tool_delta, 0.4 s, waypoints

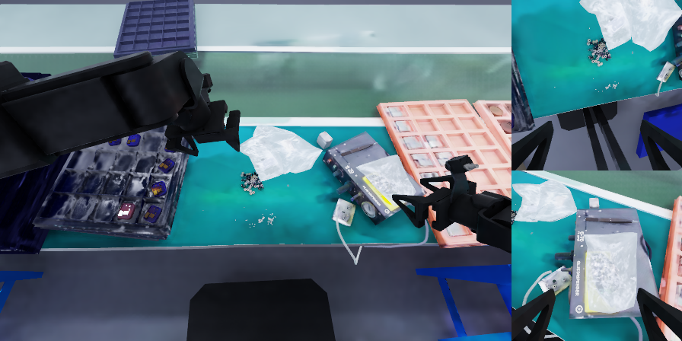R 353 462 216, -36 64 68, 89 1 46, 85. L -79 374 268, 24 97 0, 97 -24 -4, 88. Base. Camera 603, 0 87 50, 100 -1 0

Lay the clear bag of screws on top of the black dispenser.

R501502498500500500501 L500500500500500500502 B500500500
